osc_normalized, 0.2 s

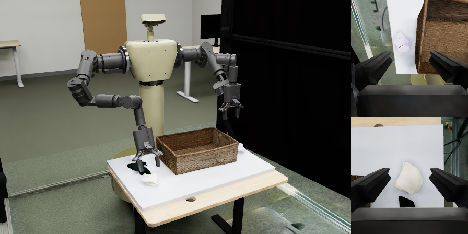R 590 -276 80, 39 2 -92, -1 -100 -3, 76. L 471 289 210, 1 0 -100, 0 -100 0, 75. Camera 1909 -836 874, -83 44 -34, 47 88 0

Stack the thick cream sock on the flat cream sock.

[-0.011, 0.002, 0.074, 0.000, 0.000, 0.000, -1.00, 0.000, 0.000, 0.000, 0.000, 0.000, 0.000, -1.00]
